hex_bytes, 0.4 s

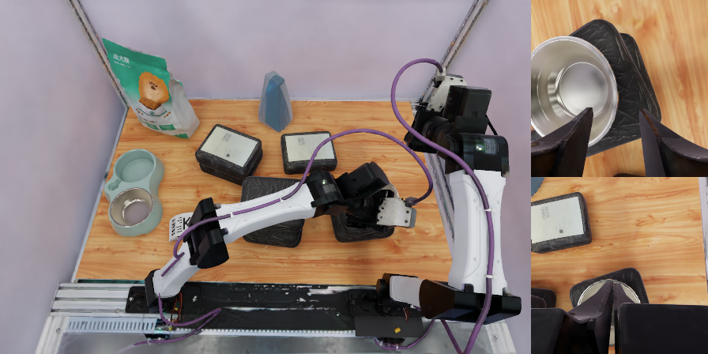R 331 607 468, 0 62 79, 99 11 -9, 0. L 258 761 336, 72 69 5, -24 31 -92, 45. Camera 947, -1 86 51, 100 1 0

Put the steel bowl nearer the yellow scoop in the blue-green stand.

800800800800800800FFF8357FB8637E1820841794
